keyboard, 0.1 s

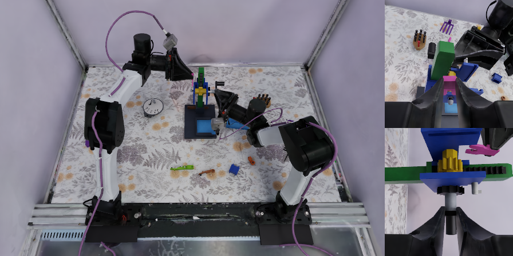R 91 767 611, -84 0 54, 1 -100 2, 16. L -10 694 648, 100 7 -5, -3 -24 -97, 15. Camera 958, 0 86 51, 100 0 0

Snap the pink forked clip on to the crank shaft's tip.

R> x15 L> x15
